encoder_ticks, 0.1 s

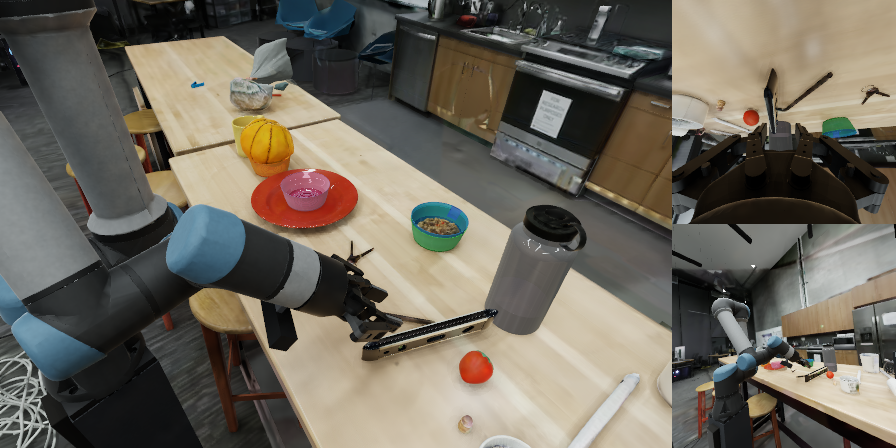R joints -268 -94 150 -178 -50 137, 306 -368 97, 66 -39 -65, 53 85 3, 45. Camera -4 -547 522, 60 52 -61, 66 -75 0
-1000,983,3750,18,1479,3605,45

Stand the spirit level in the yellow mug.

-1013,1014,3748,-6,1490,3613,45
